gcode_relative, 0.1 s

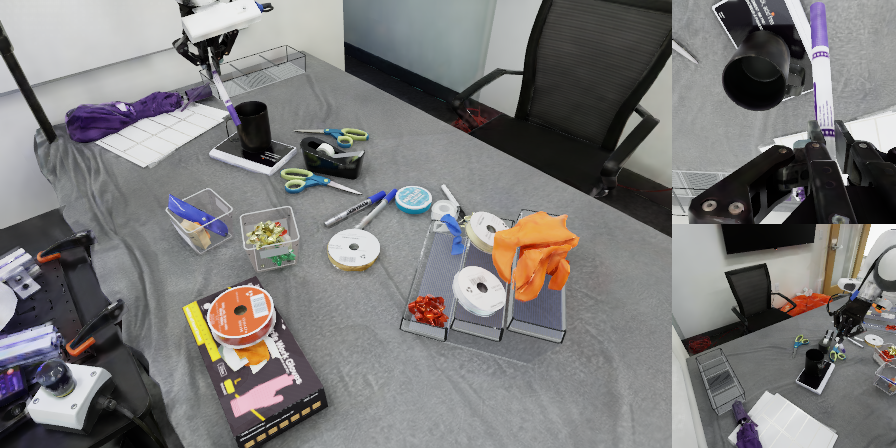R 559 189 252, 9 29 -95, -100 5 -8, 13. Camera 234 -709 631, 42 61 -67, 80 -60 -4

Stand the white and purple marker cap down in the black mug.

G91 G1 X4.1 Y4.4 Z0.3 A0.7 B-0.4 C0.6 S0.0
